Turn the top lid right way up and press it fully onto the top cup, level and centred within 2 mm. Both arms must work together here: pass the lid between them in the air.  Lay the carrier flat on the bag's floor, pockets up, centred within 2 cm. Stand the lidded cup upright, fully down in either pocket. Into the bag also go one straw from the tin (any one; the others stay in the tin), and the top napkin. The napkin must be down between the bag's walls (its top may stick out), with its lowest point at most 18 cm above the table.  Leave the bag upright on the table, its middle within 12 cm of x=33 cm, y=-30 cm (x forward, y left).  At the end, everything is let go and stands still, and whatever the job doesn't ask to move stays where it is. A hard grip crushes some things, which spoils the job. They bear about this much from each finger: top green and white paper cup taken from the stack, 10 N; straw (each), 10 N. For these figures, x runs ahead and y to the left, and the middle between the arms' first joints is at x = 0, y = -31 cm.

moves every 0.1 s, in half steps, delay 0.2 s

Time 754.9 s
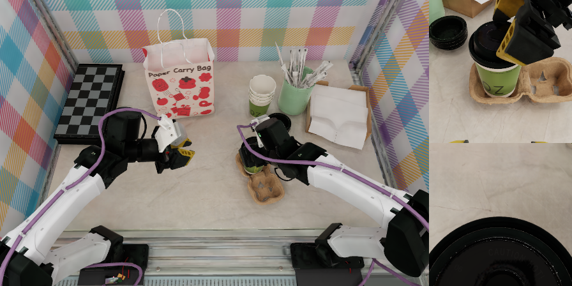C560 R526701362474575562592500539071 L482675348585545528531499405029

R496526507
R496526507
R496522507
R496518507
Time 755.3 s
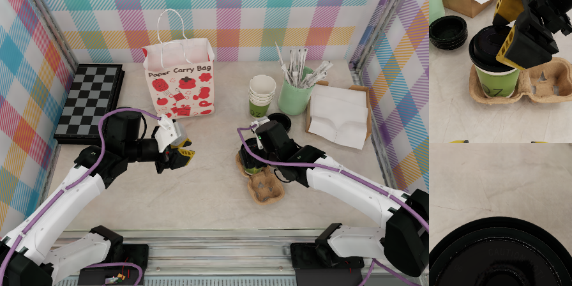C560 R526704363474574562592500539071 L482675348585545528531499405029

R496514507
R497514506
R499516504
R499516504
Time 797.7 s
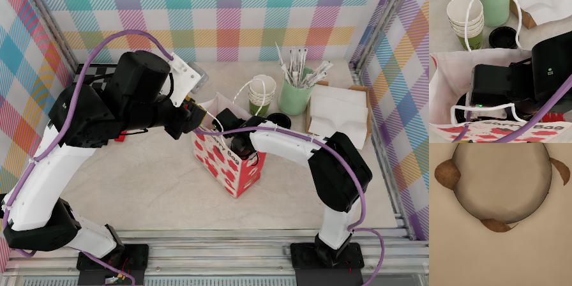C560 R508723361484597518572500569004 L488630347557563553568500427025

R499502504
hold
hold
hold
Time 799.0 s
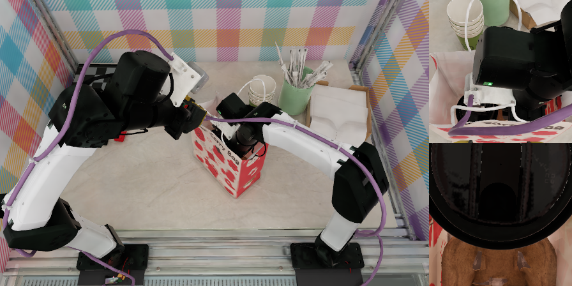C560 R510699359478595523572500569004 L488630347557563553568500427025

R515474486
R511472491
R507470493
R504470496
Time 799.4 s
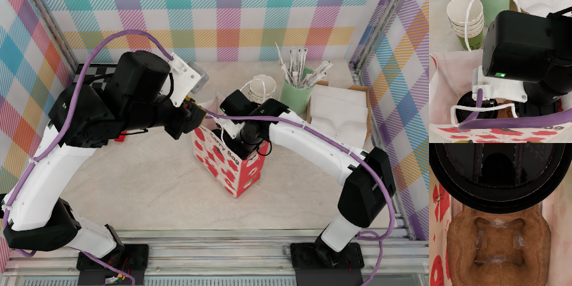C560 R512698357480596521572500569004 L488630347557563553568500427025

R501472499504500504500
R500478500504500504500
R500490500
hold
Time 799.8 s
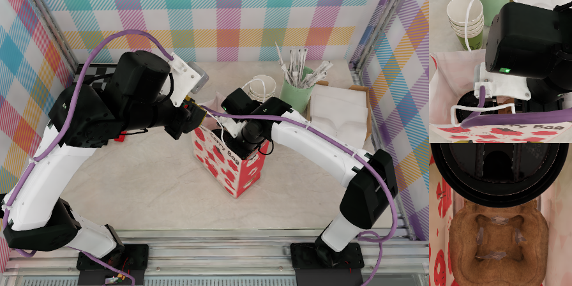C560 R512695357479595522572500569004 L488630347557563553568500427025

hold
hold
hold
hold
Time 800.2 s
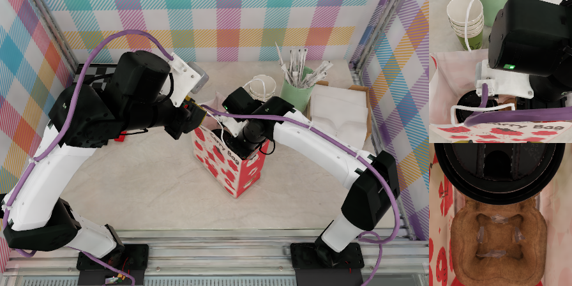C560 R512694357479595522572500569004 L488630347557563553568500427025

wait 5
R499472501501500501500 L487500526504504496500
R500442503502500504500 L474500552508506491500
R499414504505502507500 L465494571512510487500
R499430501 L486484549515514486500
R503438497501502501500 L495478544518522484500
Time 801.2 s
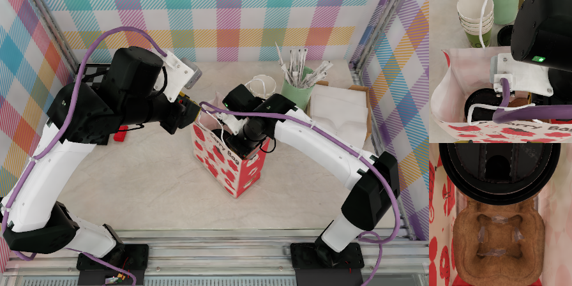C560 R511685358476594526572500569004 L481632356556562555572498430025

R507436495500502500500 L494478551519524485500
R506418500503504503500 L481480566520522483500
R503442503 L491480549518522486500
R505458507501508501507 L503486548518526486500
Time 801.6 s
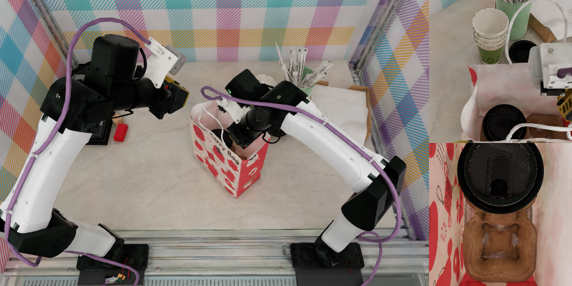C560 R511673358472591530573500569004 L477632364561556557569497428025

R505464512504512501507 L506490559519528485500
R501448523510516507500 L497500581519526482500
R499438531516520509507 L509512592516530482500
R500442535518522510507 L525520592517534481500
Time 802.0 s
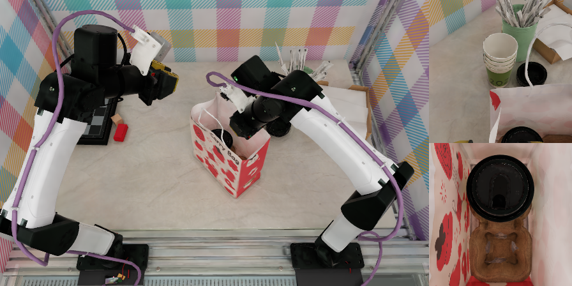C560 R511662358468588535574500567010 L473630373568547557565497424025

R499448537518522510500 L534520587519538479500
R506452541518522510506 L544524580519538479500
R508448545521524513506 L549524577519538479500
R511446550522524514500 L556528572519538479500
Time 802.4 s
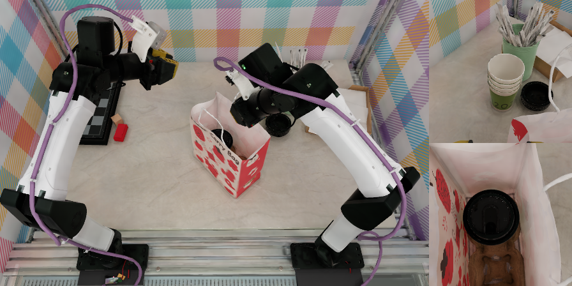C560 R512652361465582546580499561019 L474635388578538550556495417025

R508456545519520512500 L541520550515528484500
R524454554522522514500 L539522549513526485500
R540456560525526514500 L542524552512528484500
R555452568528528517500 L550534564512530481500
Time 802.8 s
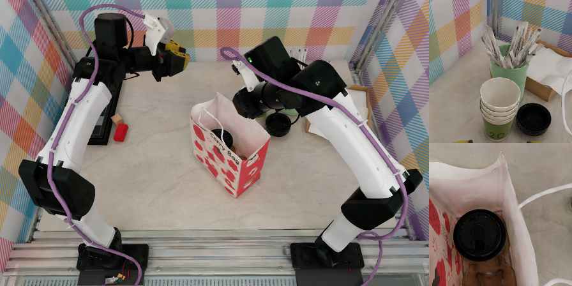C560 R514648365467578553584499554021 L481640397587528541544496410025

R541458550523522513500 L540532552505524486500
R544466550523520513500 L542524546508524485500
R551476557522520509500 L548512543512526484500
R570484566522524509500 L556514551515528481500
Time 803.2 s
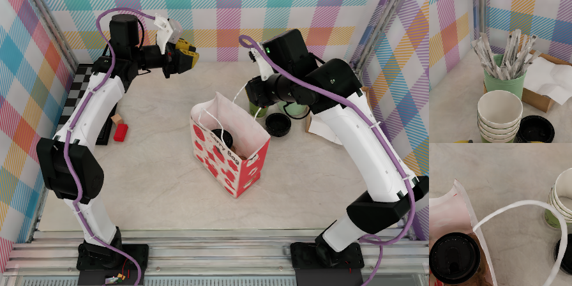C560 R522643371469571563590499545021 L486648405592522533535494406025

R551478554520516507500 L546518541509524484500
R548476551523512507500 L557528532505522488500
R549474553523512507500 L568526526507522490500
R567478560523516507500 L579528528508522488500
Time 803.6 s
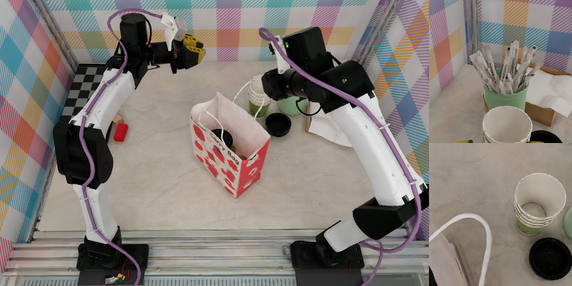C560 R533644378477568569594499533022 L491652413595514526527496404025

R547476550520510507500 L565530521505518491500
R541480550522508506500 L563540517501512493500
R544482553523508507500 L569542513501508496500
R560488559526512507500 L581544514503508497500
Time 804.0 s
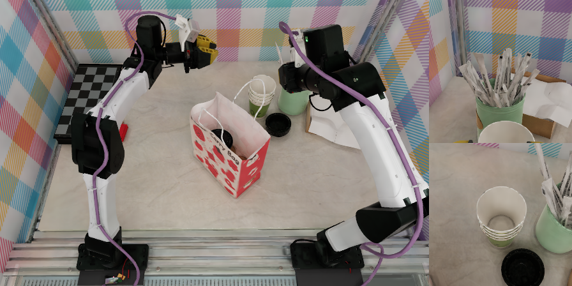C560 R544644384483564575597498523022 L500657417598510520520497402025

R545482549523508507500 L567542515
R534492549524506506500 L543532515
R531504552527506506500 L518520516
R541522556527510506500 L511510515
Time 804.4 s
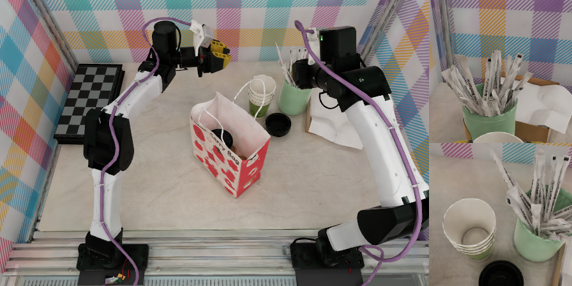C560 R555648391490560579599499514022 L509661416599508515515498401025

R531508549526508504500 L509510517
R520506550529506504500 L509512517
R517510550531504504500 L508514512
R522526550530506503500 L506518508
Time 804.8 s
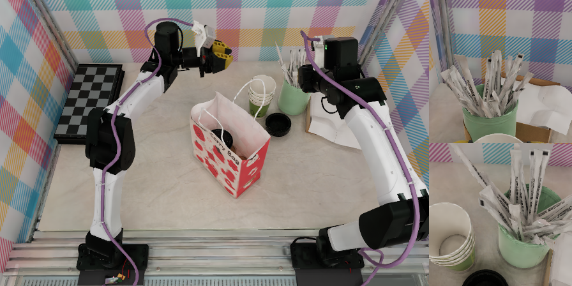C560 R560656395494558581600499508022 L510660417599507516516500401025

R519514544527506503500 L504512504
R515500543528506501500 L504504501
R514490542530506503500 L503498497
R516496539526506501500 L504498496
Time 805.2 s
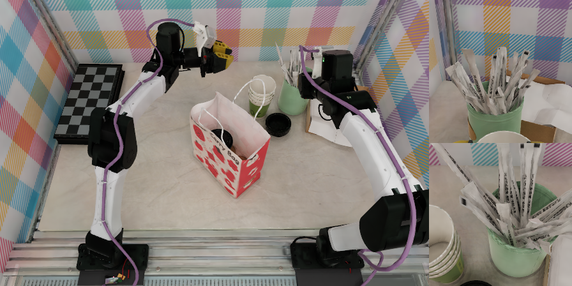C560 R562666398496555584600499505022 L510663419598508516517498401025

R517498534523506502500 L503500497
R516492530521506500500 L503500497
R514494529520506502500
R513494528518506500500
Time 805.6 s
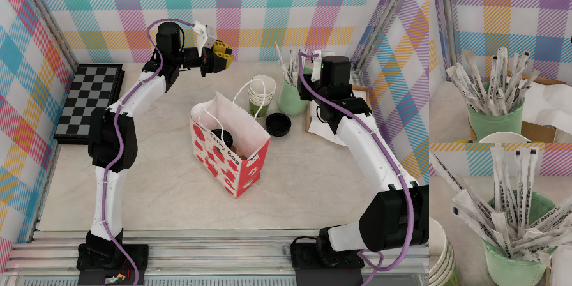C560 R564670401497550586600500504022 L510662419598508516516499401025

R516496528516506501500
R514498526516506501500
R517502526514506499500
R514502523511506499500
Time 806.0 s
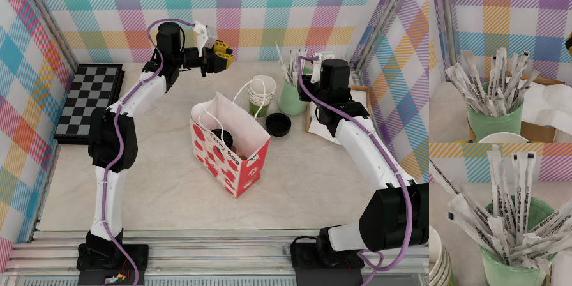C560 R565671402497547588600500503022 L510662419598508516516499401025

R512496522511506499500
R511494521510504501500
R510496519508504500500
R510498519507504498500
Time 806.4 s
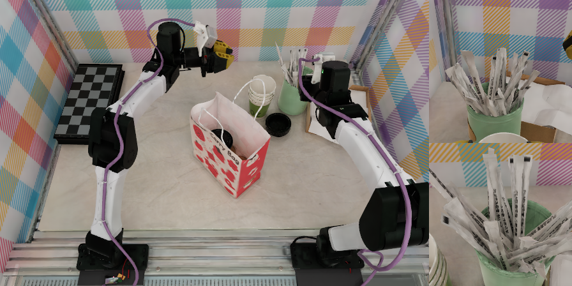C560 R565671403498546589600500502022 L510662419598508516516499401025

R508500518506504500500
R508502518506504500500
R508504512
R505500507
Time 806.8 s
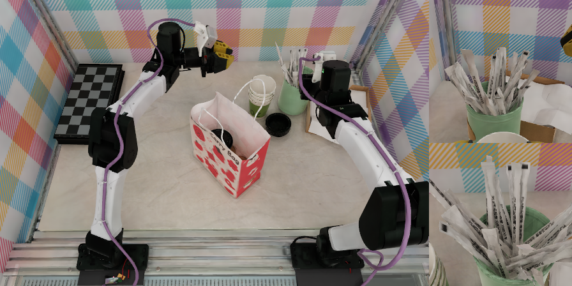C560 R566671404499544590600500501022 L510662419598508516516498401025

hold
hold
hold
hold
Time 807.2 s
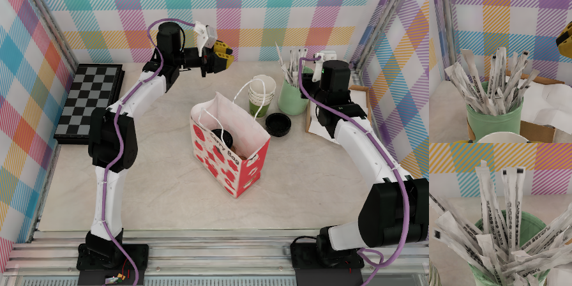C560 R566671405500542591600500500022 L510662419598508516516498401025

hold
R481496512502488489500
R463490529506478478500
R447482541511468470500
R436466547515462465500
R422448548521456465500
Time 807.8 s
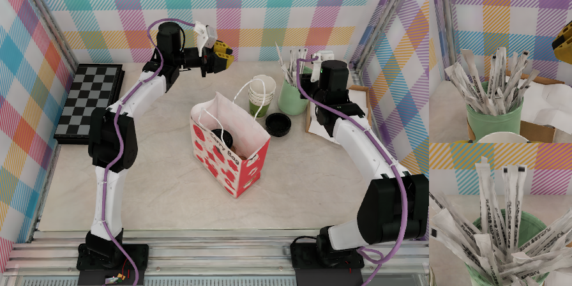C560 R566674408500544590600493504022 L510662419598508516516498401025

R416440548521454465500
R418450555521456468500
R418462561518458471500
R427478566513468479500
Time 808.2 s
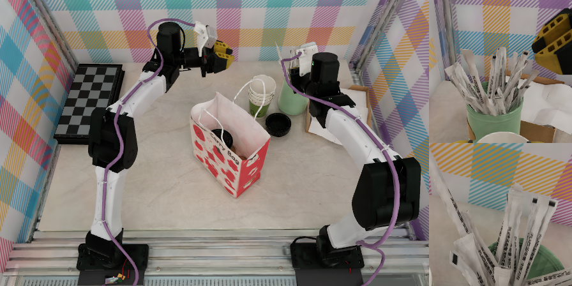C560 R558671416492539592595475519022 L510662419598508516516498401025

R435486563509476487500
R446484548508482494500
R454484539508486497500
R458482532508486500500
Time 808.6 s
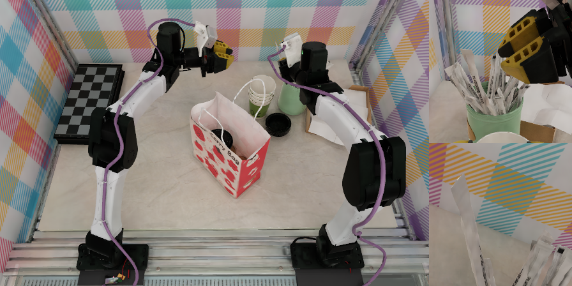C560 R552673427487539591590467527022 L510662419598508516516498401025

R461482532508488500500
R460482526507488501500
R461482522507488501500
R464482519507488501500
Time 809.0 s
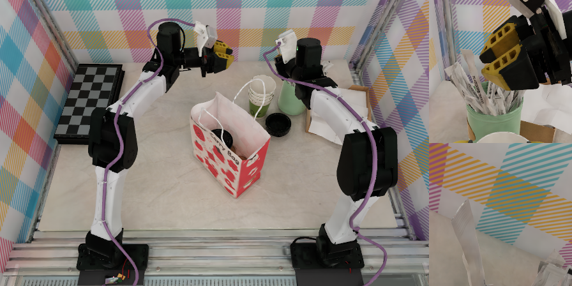C560 R550674431487538591590466527022 L510662419598508516516498401025

R464482519507488501500
R464482519507488501500
R466484520506488500500
R467482513504488501500
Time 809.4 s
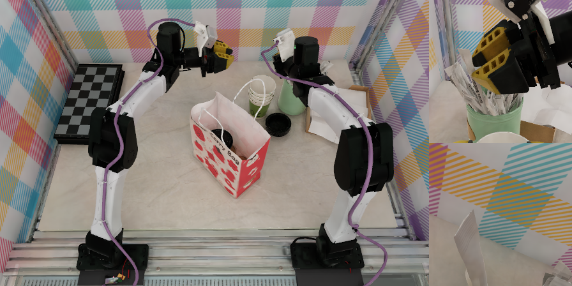C560 R549675434486538592590466527022 L510662419598508516516498401025

R468480509504488501500
R468478503504490501500
R469480502504490501500
R469482502504490501500
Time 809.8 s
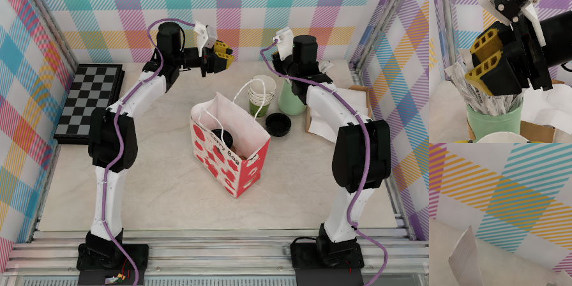C560 R549675435486537592590465527022 L510662419598508516516498401025

R469482502504490501500
R472484501504490501484
R482490500503492500484
R492498500500496500494
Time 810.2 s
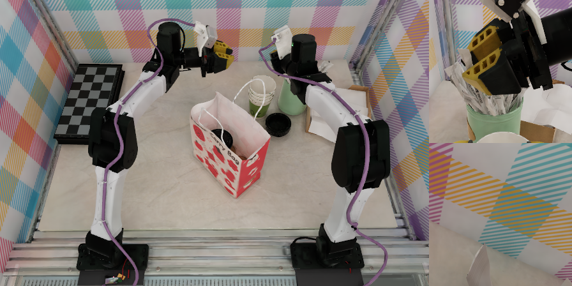C560 R546673436484536592589465529013 L510662419598508516516498401025

hold
hold
hold
hold
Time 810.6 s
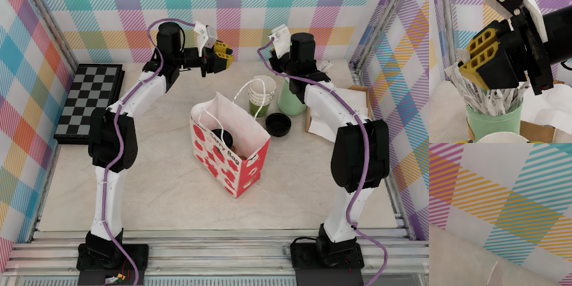C560 R545673436482535592589465530004 L510662419598508516516498401025

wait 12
R492480500
R482456502
R472428504
R469416502
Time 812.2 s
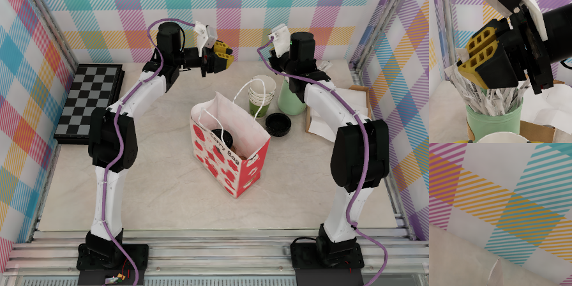C560 R544670436481535592588465532004 L510662419598508516516498401025

R470418500
R473428500491506498500
R476436503489508498500
R479442503486510498500
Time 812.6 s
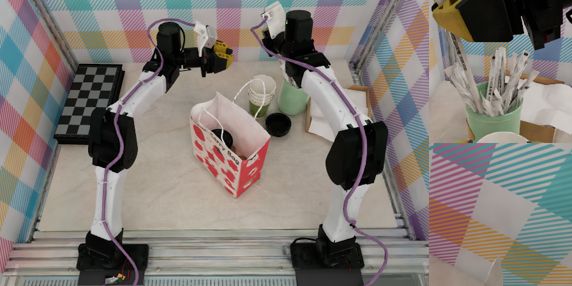C560 R535650438477529593587464533004 L510662419598508516516498401025

R482444502490512499500
R483446501497512500500
R497484497493512499500
R511514499489512498500
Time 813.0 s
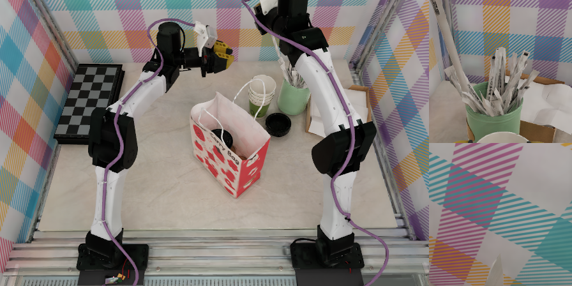C560 R528632439475525594588465532004 L510662419598508516516498401025

R521536503486512495500
R522534506489512498500
R522526506493512499500
R522516506496512499500
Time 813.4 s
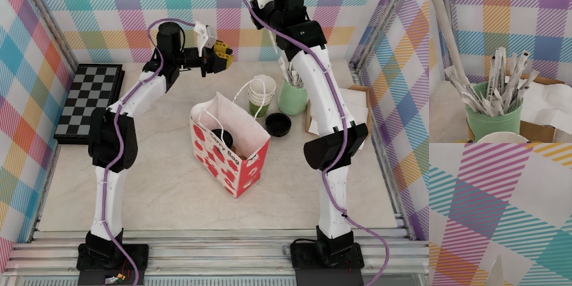C560 R526632438476527593588465533004 L510662419598508516516498401025

R519514506496510499500
R514500502500506500500
R510498501
R506496500
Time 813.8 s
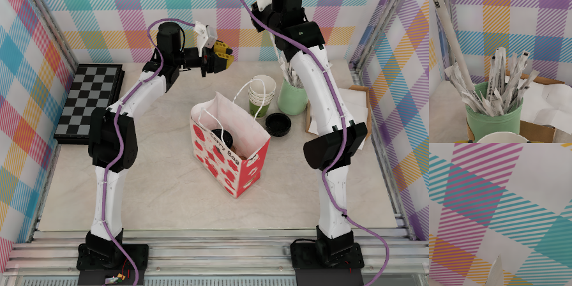C560 R528634439480530593589465530004 L510662419598508516516498401025

R501496499
R500494497
R500494497
R500490497
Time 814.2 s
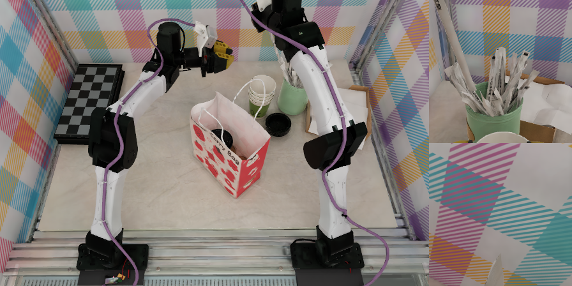C560 R528635439480530593589465530004 L510662419598508516516498401025

R500488497
R500488497
R500488497
R500488497
R500488497
R500488497
R500488497
R500488497
R500490497
R500490497
R500490497
R500490497
R501492499
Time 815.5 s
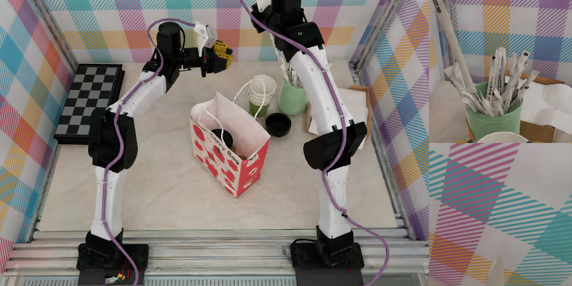C560 R528635439480530593589465530004 L510662419598508516516498401025

R500492497
R488470481506498505500 L473486494500498500500
R477448466509496511500 L448470489499496501500
R468432455511496515500 L426458484
R456440441505490521500 L408442476500494503500
R446458435496486526500 L398426467504496501500
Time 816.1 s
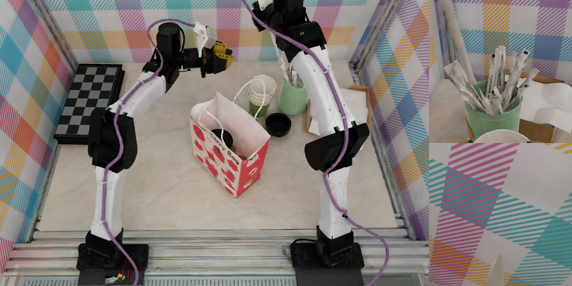C560 R528629436479526594590466529004 L508663419598509517518496402025

R448474435487486526500 L402428460506498503500
R447486433483484528500 L414440444
R444500431479482527500 L420454433500502500500
R442502427479480527500 L423464428
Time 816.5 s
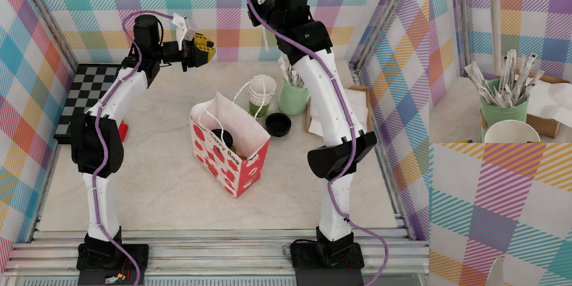C560 R521618426471520594592477533004 L494652417597509522523499403025

R441506422480480522500 L426466420500504494500
R439512421483482519500 L430462416502504491500
R439518424482484516500 L436462410504504490500
R438516425488488513500 L440452411508504488500
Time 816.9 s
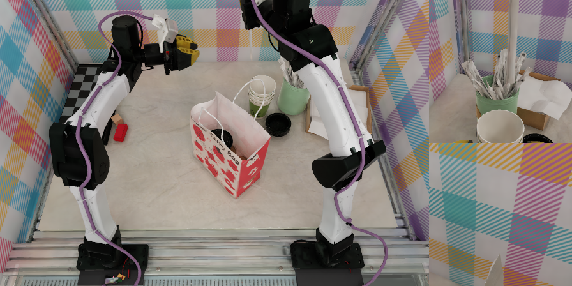C560 R514613414461520590591491541004 L483650407597509523524496403025

R442510429492492512500 L440448408509504490500
R448510429493496507500 L440450408509504490500
R455508430494498503500 L440454408508504488500
R460510431493498499500 L441460410508504488500
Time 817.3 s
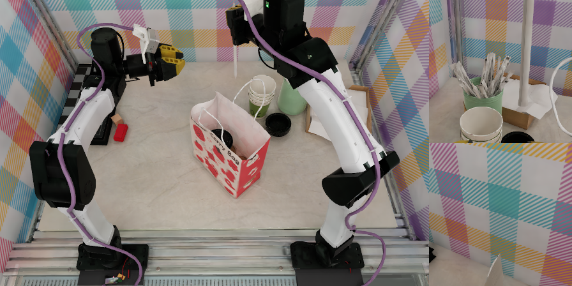C560 R505613399453521586587498549004 L475644396597504524524497403025

R464516432490498496500 L443464411507504490500
R475524448485494492500 L447466415505504491500
R485536463482492487500 L453468420505504491500
R493542478479490484500 L461472430504504493500
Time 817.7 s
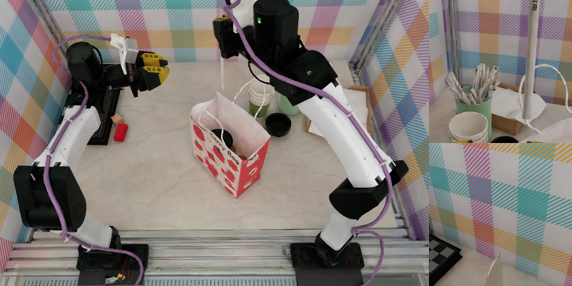C560 R498609387448518583585500553004 L466639385597498525525497403025

R492536479481488485500 L467480441503504494500
R486538482482486487500 L472484450
R480550490482486484500 L475488456
R475560491479484481500 L483490466
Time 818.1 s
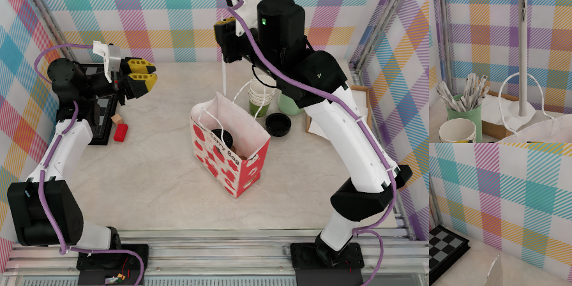C560 R500606383446521581583500555004 L461636377597494523523498403025

R475556491479482481500 L487496472
R473556492479480481500 L490500481
R470566494479478478500 L491504486
R467572495476478476500 L489506488
